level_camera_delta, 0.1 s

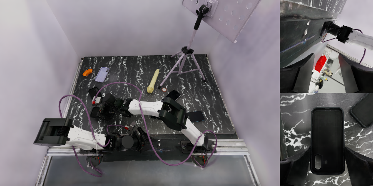R -245 794 324, -78 61 12, 17 2 99, 75. L 50 767 132, 85 43 29, 31 -87 38, 54. Camera 851, -2 86 51, 100 2 0

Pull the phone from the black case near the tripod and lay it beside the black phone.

R454494493501487502459 L500500500500500500501
